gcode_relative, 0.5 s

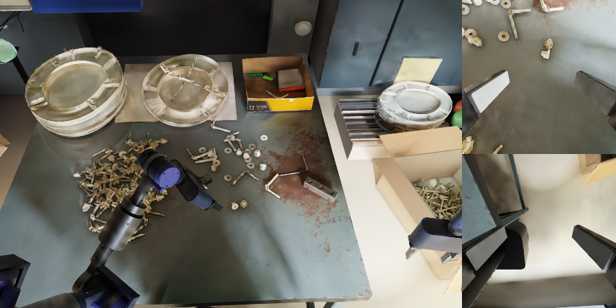R 420 -464 117, 0 1 -100, 1 -100 -1, 90. L 543 172 98, 25 -43 -87, -76 -65 10, 90. Camera -71 23 1086, 63 9 -77, 13 -99 0

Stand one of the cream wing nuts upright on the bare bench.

T2 G91 G1 X32.5 Y-71.9 Z-27.1 A-2.1 B-8.6 C-8.9 S89.6
